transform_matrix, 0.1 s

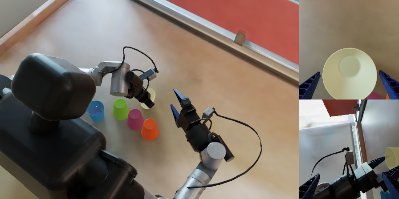R 454 -142 219, 54 84 -5, -11 1 -99, 103. L 469 9 72, 44 -13 -89, -28 -96 0, 102. Camera -126 -432 1300, 42 29 -86, 57 -82 0
right matrix: 0.836 -0.107 0.538 0.454 -0.540 0.009 0.842 -0.142 -0.095 -0.994 -0.051 0.219; gripper: 0.103
left matrix: 0.850 -0.282 0.444 0.469 -0.248 -0.959 -0.134 0.009 0.464 0.004 -0.886 0.072; gripper: 0.102

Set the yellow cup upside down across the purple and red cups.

right matrix: 0.836 -0.109 0.538 0.454 -0.540 0.009 0.842 -0.142 -0.096 -0.994 -0.051 0.219
left matrix: 0.849 -0.285 0.446 0.472 -0.251 -0.959 -0.135 0.008 0.466 0.003 -0.885 0.068; gripper: 0.103
